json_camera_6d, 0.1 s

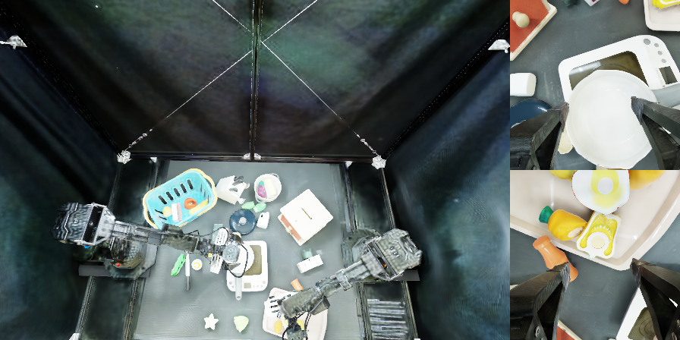R 110 459 972, 5 38 93, -98 19 -2, 61. L -57 305 1006, 70 34 63, -20 94 -29, 65. Camera 1137, 3 -43 -90
{"right": {"position": [0.110, 0.459, 0.972], "rotation": [0.179, 0.908, -0.379, -0.982, 0.186, -0.020], "gripper": 0.061}, "left": {"position": [-0.057, 0.305, 1.006], "rotation": [0.685, -0.077, -0.724, -0.197, 0.937, -0.287], "gripper": 0.065}}

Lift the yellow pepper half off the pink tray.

{"right": {"position": [0.115, 0.464, 0.990], "rotation": [0.180, 0.917, -0.356, -0.982, 0.187, -0.014], "gripper": 0.060}, "left": {"position": [-0.057, 0.305, 1.006], "rotation": [0.686, -0.077, -0.724, -0.197, 0.938, -0.287], "gripper": 0.065}}
